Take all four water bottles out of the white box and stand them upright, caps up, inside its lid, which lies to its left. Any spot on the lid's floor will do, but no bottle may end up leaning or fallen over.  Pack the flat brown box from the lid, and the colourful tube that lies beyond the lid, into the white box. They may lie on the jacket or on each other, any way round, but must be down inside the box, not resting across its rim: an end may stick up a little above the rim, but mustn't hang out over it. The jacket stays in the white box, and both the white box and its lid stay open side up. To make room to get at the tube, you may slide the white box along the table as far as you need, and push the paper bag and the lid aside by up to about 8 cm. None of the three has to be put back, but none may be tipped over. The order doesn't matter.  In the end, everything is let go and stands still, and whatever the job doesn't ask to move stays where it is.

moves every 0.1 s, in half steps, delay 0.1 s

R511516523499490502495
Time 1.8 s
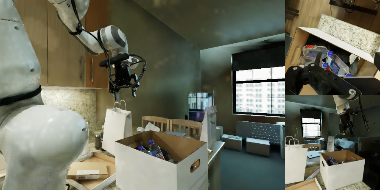C500 R485508415513596475408521533088e440438319

R523530546500480504495
R533542566499470506500
R543550579499466506495
R548548586498464508495
R548544586498462508500
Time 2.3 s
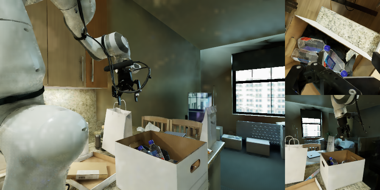C500 R488514422513596476404518522080e443437325

R549542589499462506495
R549542589499462506495
R547540588499462506500
R546542590499462506495
R548542591499462506495
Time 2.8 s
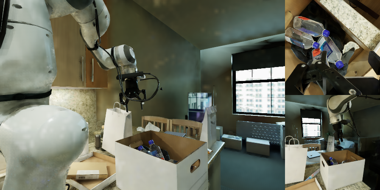C500 R495524436513597479401513500072e451438337

R548542591499462506500
R550542592499462506495
R550542592499462506495
R550542592499462506500
R550544592499462506500
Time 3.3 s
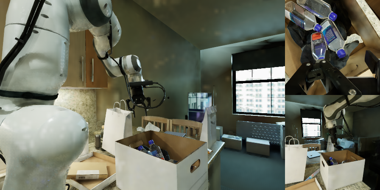C500 R502533450513597481403509478062e459442350

R550546592499462506500
R550546587500464504500
R550554583500462504492
R549560576501462507492
R546560568501462507494
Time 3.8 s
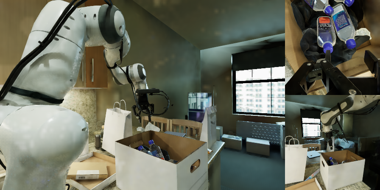C500 R509543463513598482410504457057e466449362

R540558547502468505500
R533550533501474503500
R524542520501478503500
R518530513502482501500
R516522512502484501500
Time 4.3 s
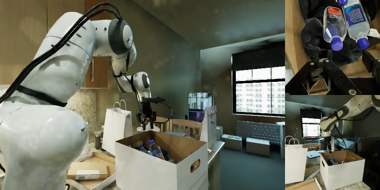C500 R513555468511598484418500443054e471454369

R515518509503488499500
R513518506503488499500
R513518506504488500500
R512518503504488502500
R511518501502490501500
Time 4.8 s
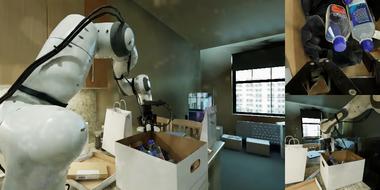C500 R514559469511598484421499439054e472456370

R510512502503492499500
R507506503503494499500
R506502505503494499500
R507498503503494499500
R506498505
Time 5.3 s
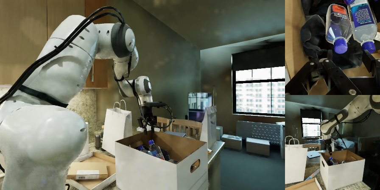C500 R515561469511598484422499437054e472456370

R506498505
R505498503
hold
hold
hold
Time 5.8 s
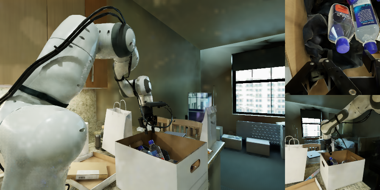C500 R515560470512598486424500435054e473456370

hold
hold
R501522498
R503546497
R506566496498502499500
R508578497
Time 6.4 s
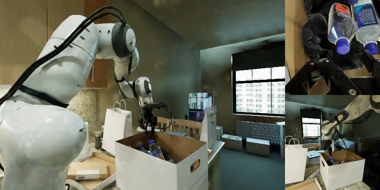C500 R515563469512598486424500435054e473456371

R510570498
R510558498499506497500
R509534500501508498460
R508516502501508498460
R505504503501508498460
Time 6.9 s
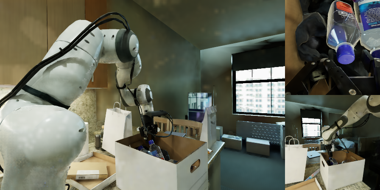C500 R516574468511598485425499434047e475459373

R505502503499508497460
R504502502499508497467
R504502502499508497470
R504502502499506497470
R504502502499504497470
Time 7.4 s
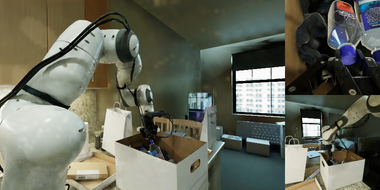C500 R516574468511598486424499435030e475459373

hold
hold
hold
hold
R503462499501500503490
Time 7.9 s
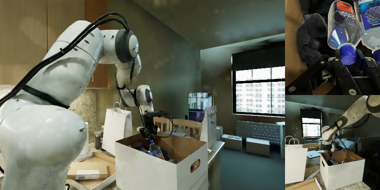C500 R516574469512598486423500436030e475459373

R503422499505500504490
R500382500509500509490
R494346499512498512490
R491318496518494517490
R489352490516492514490
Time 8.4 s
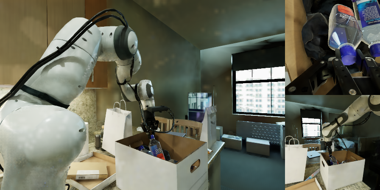C500 R518564470510599489421501439030e474457371

R487350485518492517490
R480350486521492521490
R472338489525492527490
R459328494529492529490
R441324499531492528490
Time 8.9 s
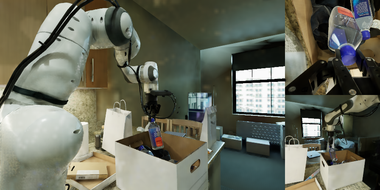C500 R518538471500600502421501439030e471450361

R446370497521492521490
R429404500517492517490
R416430505516492514490
R404438513517492517490
R418450506514494513490
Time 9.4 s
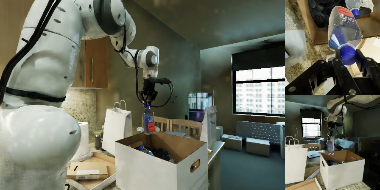C500 R510519473490598514421500439030e467445354

R414458504513494510490
R406466503512496508490
R393472508512498508490
R408476508513500506490
R407476510513502506490
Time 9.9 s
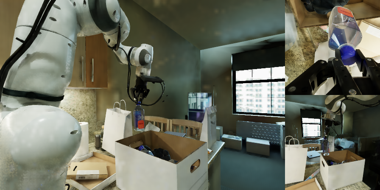C500 R495515477484597518422499437030e463443352

R407478510513504506490
R399478513513504506490
R414478509513502506490
R411480512514502504490
R409482515514504504490
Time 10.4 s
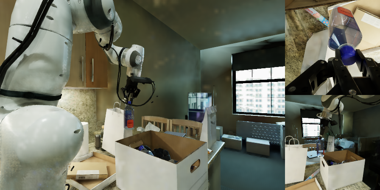C500 R480514480481596522422498438030e459442350

R401486518513504506490
R416486514511504505490
R417490517509504504490
R418494524509504504490
R411498531511504505490
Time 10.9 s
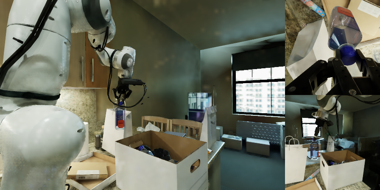C500 R466515485479595525421499439030e456442350

R426498527510504502490
R429508535510504502490
R430516542508504502490
R427522552508502502490
R440516545506502501490
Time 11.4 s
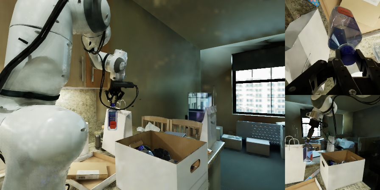C500 R453518490478593528419499441030e455443353

R439516551505502503490
R440516558506502501490
R434518566506502501490
R443512557505502503490
R439512560505502503490
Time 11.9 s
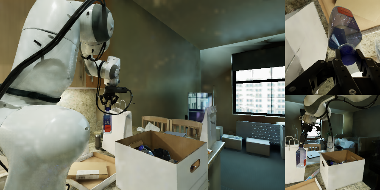C500 R442526497479594528419500442030e456446360

R437514564507502503490
R430516569507502503490
R442510559507502503490
R438510562507502503490
R439512564507502503490
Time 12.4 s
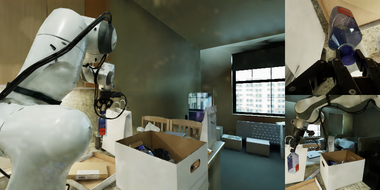C500 R432533506479593529418499443030e456451369

R432514570505502503490
R444508560505502503490
R442510563505502503490
R440512567507502503490
R435514573508502502490
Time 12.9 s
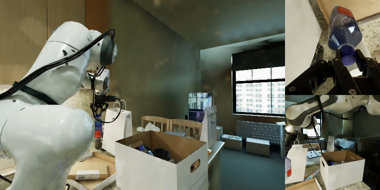C500 R421540514479593529417499444030e455458378

R446508563507502503490
R444512564507502503490
R443514566507502503490
R438520572507502503490
R447510561505502503490
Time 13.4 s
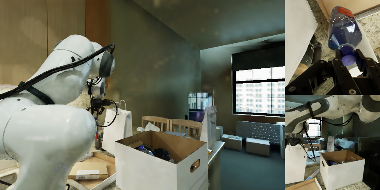C500 R411547522480593530417499445030e451468387

R455526554505502503490
R463538547
R468552545
R476562537505502503490
R483568532507502503490
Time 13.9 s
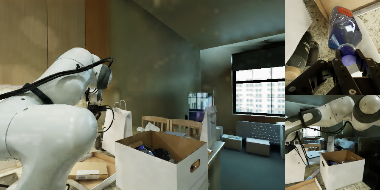C500 R404558528480593530416499445030e447478394

R490568526507502503490
R494568522507500503490
R495560520508500502490
R496550518508500502490
R494522517508500502490
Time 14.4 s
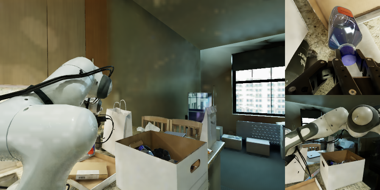C500 R403577530480593530416499446030e446487399

R492510516505500503490
R495502515505500503490
R494502517508500502490
R496502518508500502490
R496502518508500502490
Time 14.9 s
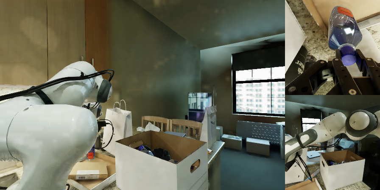C500 R402585530480593530416499446030e446491400

R495494515505500503490
R495490515505500503490
R496496514
R496502514
R496508514
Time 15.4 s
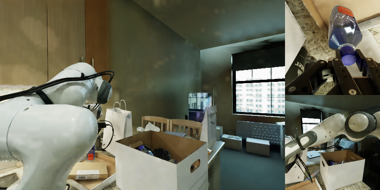C500 R402587530480593531416499446030e445492401

R497508512
R495508511
R496508509
R496508509
R496508509
R496508509
R497508507
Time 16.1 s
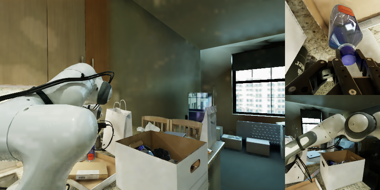C500 R402587531480593531416499446030e445493401

R497508507
R497508507
R497508507504500502525
R497508505504500502525
R497508505504500502525
R498504504502498501518
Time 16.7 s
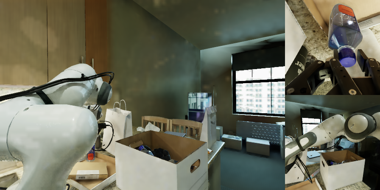C500 R402588531479593532416499446041e445494401

R498494504503498499509
R500486504
R500484504
R502490501
R503494497
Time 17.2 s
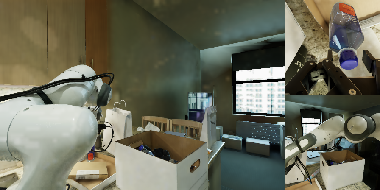C500 R402588532479592533416500446055e445495401

R503498495
R503498495
R501498494
R508454482
R515412472
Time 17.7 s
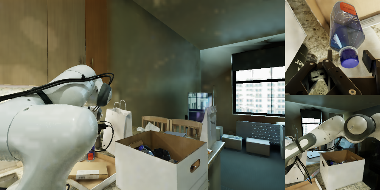C500 R402588533479592533416500446055e445493401

R540386448495500497500
R561378425490498498500
R576408407485498495500
R579440400482496496500
R576466398482496496500
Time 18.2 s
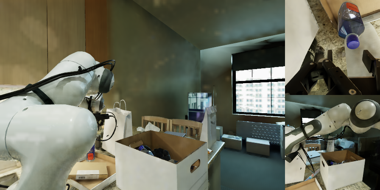C500 R411569529482592534416504446055e449480395

R552484416485496500500
R549486419485496500500
R549484419485496500500
R556478418485496500500
R544478428487496500500
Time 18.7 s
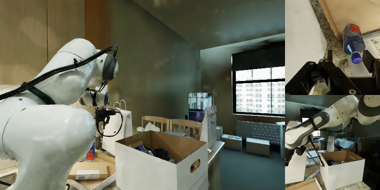C500 R425565518486595528417504444055e455469388

R547474427487496500500
R550472426487496500500
R557472421486494498500
R543476432489496499500
R544474430489496499500
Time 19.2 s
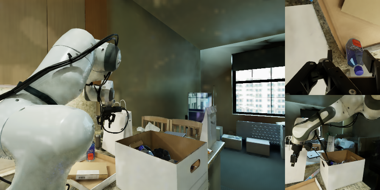C500 R438561509490597522418504443055e458462381

R544474428487496500500
R553472423485496500500
R542476433488496501500
R544474434489496499500
R545474432489494499500
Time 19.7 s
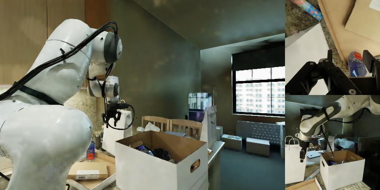C500 R450557500493598516419504442055e460456375

R552472427487494499500
R540476437488496501500
R543476436488496501500
R546476435489496499500
R553476430487496499500
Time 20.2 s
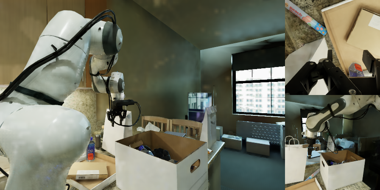C500 R462552491497599511420504440055e461452369

R541480440489496499500
R546482440489496499500
R549484437488496497500
R558484432486494496500
R547486442488496497500
